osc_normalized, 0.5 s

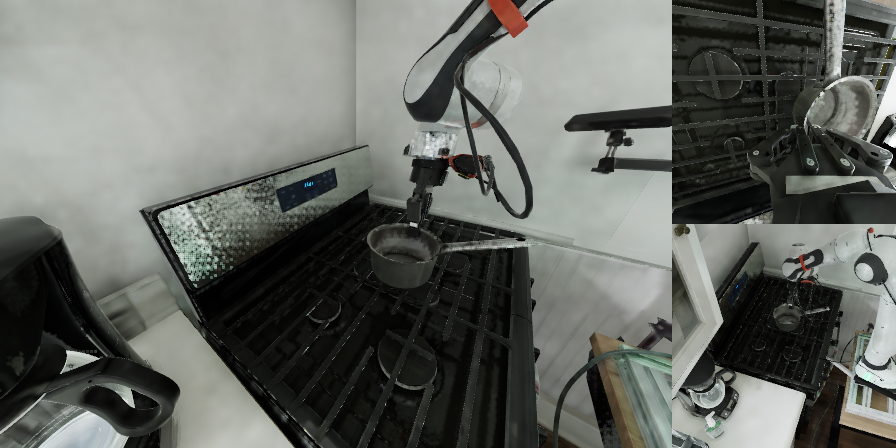R 486 -190 174, 1 27 -96, 1 96 27, 8. Camera 366 275 444, 53 -70 -48, -81 -59 -4

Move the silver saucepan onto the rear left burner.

[0.488, 0.503, 0.022, 0.000, 0.000, 0.000, 1.00]
